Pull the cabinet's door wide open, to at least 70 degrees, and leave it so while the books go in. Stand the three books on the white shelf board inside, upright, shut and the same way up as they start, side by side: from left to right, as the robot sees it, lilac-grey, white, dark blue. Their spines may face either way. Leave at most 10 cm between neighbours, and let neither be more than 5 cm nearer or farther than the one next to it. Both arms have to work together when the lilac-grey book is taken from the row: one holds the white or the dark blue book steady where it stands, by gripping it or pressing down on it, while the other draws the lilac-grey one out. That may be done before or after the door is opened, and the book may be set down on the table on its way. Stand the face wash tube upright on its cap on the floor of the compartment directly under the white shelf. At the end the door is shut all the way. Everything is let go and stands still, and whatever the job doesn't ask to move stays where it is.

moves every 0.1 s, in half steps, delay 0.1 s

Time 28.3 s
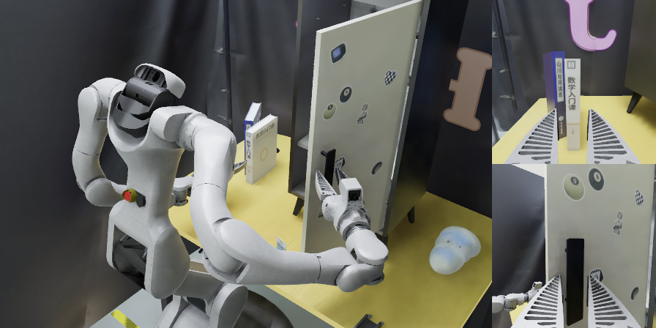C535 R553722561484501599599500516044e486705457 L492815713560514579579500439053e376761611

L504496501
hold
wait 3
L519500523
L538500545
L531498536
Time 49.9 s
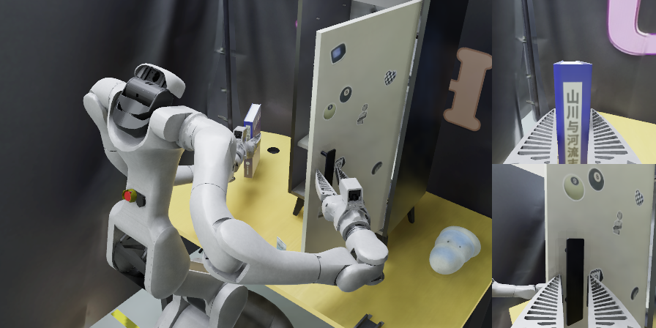C535 R553722561484501599599500516045e486705457 L505803742528516595596499472056e406761629

L477432410503526499490
L474424408504534500490
L472426407502538501490
L469422410502540501490
L471420409504542501490e368452474
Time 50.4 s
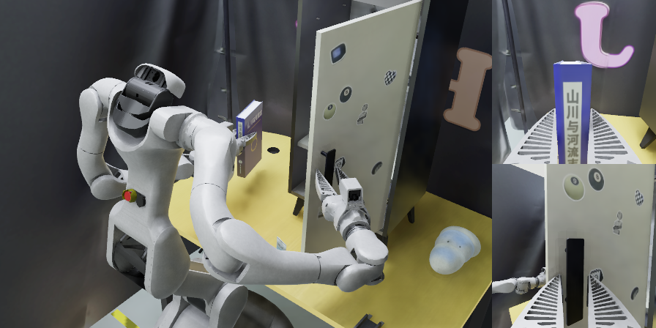C535 R553722561484501599599500516045e486705457 L499785718555516582583499445056e375758617

L475422406504542501490e377440480
L475424404502542501490
L478424403502542501490
L478422403502542501490
L484422399502544501490
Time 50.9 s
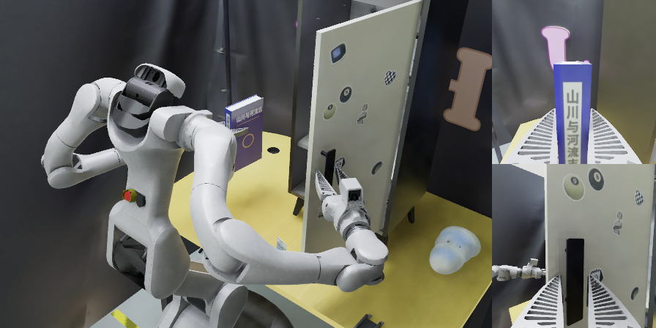C535 R553722561484501599599500516045e486705457 L494768699578516560561499421056e349744615

L487422396502544501490
L500422395501540498490e448432495
L511420395501538498490e464446499
L529422400501534498490
L542424403503532499490
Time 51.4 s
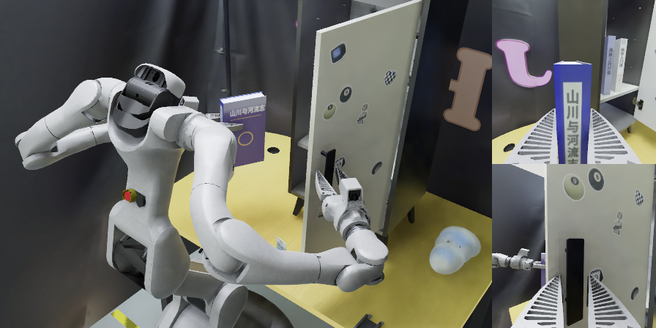C535 R553722561484501599599500516045e486705457 L493750675594516530531499405056e335728616

L559426409503526499490
L573426417503520499490
L587430427503514497490
L595432434506512496490
L597430444508510497490
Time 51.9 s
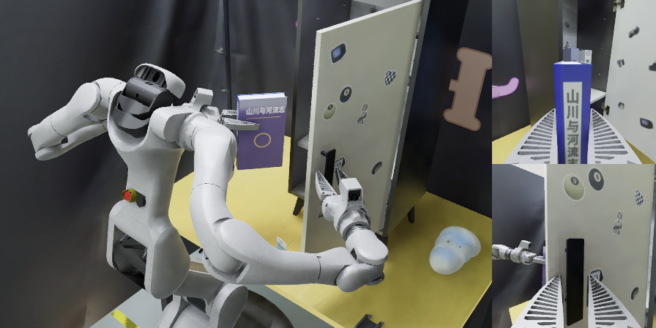C535 R553722561484501599599500516045e486705457 L509737654598518512513497401056e343729631

L598424448509508495490
L599420451509506493490e646562587
L600416453507506492490e665562571
L597416454506504491490
L595420460506504491490
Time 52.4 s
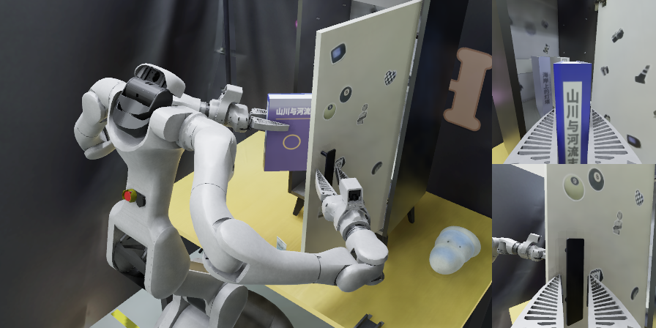C535 R553722561484501599599500516045e486705457 L533728637598519505505498400056e373743651

L575432467503504493490
L557444475502502494490
L530464488
L512476498
L502486505
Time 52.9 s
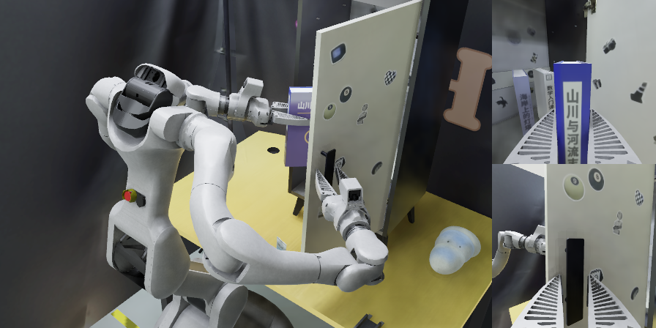C535 R553722561484501599599500516045e486705457 L546719630599517502503500400055e399747656

L500488504
L500488504
L502488505
L501490503
L501492503
L499496502
